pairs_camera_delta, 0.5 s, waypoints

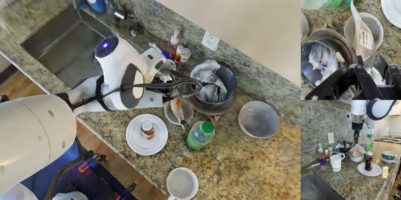R 52 -21 775, 46 31 83, -88 6 47, 30. Camera 933, 0 -37 -93

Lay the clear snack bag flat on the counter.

position x=+37 y=+20 z=+46 rotation rx=+0.4 ry=-1.5 rz=-5.2
